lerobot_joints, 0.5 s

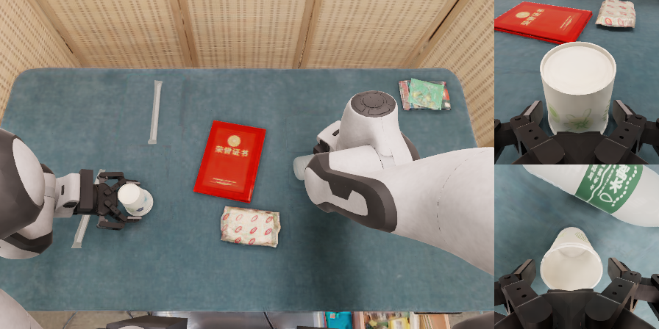R joints 17 6 -12 -147 -10 142 -74, 408 -236 86, -15 -14 -98, 66 -75 0, 85. L joints 5 27 25 -143 -71 113 126, 366 293 19, 17 -78 -61, -98 -21 0, 85. Camera 157 2 874, 36 1 -93, 6 -100 1
{"right_j1.pos": 17.5, "right_j2.pos": 5.6, "right_j3.pos": -12.4, "right_j4.pos": -146.9, "right_j5.pos": -10.0, "right_j6.pos": 142.4, "right_j7.pos": -73.5, "right_grip.pos": 100, "left_j1.pos": 4.6, "left_j2.pos": 27.3, "left_j3.pos": 24.9, "left_j4.pos": -143.0, "left_j5.pos": -71.5, "left_j6.pos": 113.2, "left_j7.pos": 125.5, "left_grip.pos": 100}

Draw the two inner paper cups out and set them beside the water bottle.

{"right_j1.pos": 17.7, "right_j2.pos": 2.3, "right_j3.pos": -12.1, "right_j4.pos": -146.0, "right_j5.pos": -10.0, "right_j6.pos": 138.1, "right_j7.pos": -73.3, "right_grip.pos": 100, "left_j1.pos": 4.8, "left_j2.pos": 26.8, "left_j3.pos": 25.3, "left_j4.pos": -143.0, "left_j5.pos": -70.2, "left_j6.pos": 112.7, "left_j7.pos": 125.2, "left_grip.pos": 100}
